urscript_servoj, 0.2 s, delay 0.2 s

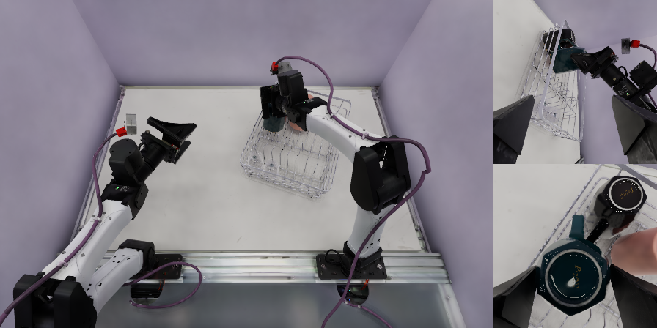R joints 26 110 89 -14 10 7, 494 -92 177, 79 20 -58, 24 -97 0, 78. L joints -7 53 28 18 18 -68, 319 178 255, 90 -43 -12, -4 -35 94, 88. Camera -111 12 855, 49 0 -87, 0 -100 0
servoj([0.4465, 1.9198, 1.5466, -0.2453, 0.1665, 0.1212]) # right
rq_move(30) # right
servoj([-0.1299, 0.9271, 0.4947, 0.3075, 0.3092, -1.1897]) # left
rq_move(0) # left

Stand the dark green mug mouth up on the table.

servoj([0.4389, 1.8144, 1.6534, -0.3525, 0.1421, 0.1683]) # right
rq_move(148) # right
servoj([-0.1543, 1.0763, 0.5653, 0.4596, 0.4659, -1.4021]) # left
